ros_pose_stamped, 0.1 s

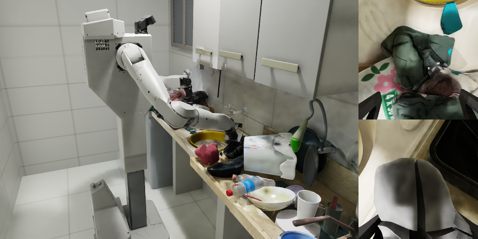R 590 -378 65, 54 21 -82, 51 -85 12, 70. L 553 238 152, 26 0 -97, -96 -13 -26, 89. Base. Head 0 57. Camera -323 -1676 799, 35 87 -34, 93 -37 0
right_pose: {position: {x: 0.5903, y: -0.3781, z: 0.0648}, orientation: {x: -0.914, y: -0.270, z: -0.302, w: 0.024}}
right_gripper: {position: 0.0701}
left_pose: {position: {x: 0.5533, y: 0.2383, z: 0.1515}, orientation: {x: -0.747, y: 0.652, z: -0.099, w: 0.085}}
left_gripper: {position: 0.0891}
base: {forward: 0.0000, left: 0.0000, turn_left: 0.000}
head: {pan: 0.000, tilt: 1.003}

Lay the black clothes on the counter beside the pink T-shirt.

right_pose: {position: {x: 0.5966, y: -0.3773, z: 0.0528}, orientation: {x: -0.919, y: -0.263, z: -0.292, w: 0.021}}
right_gripper: {position: 0.0304}
left_pose: {position: {x: 0.5533, y: 0.2383, z: 0.1514}, orientation: {x: -0.747, y: 0.652, z: -0.099, w: 0.085}}
base: {forward: -0.0001, left: 0.0000, turn_left: 0.000}
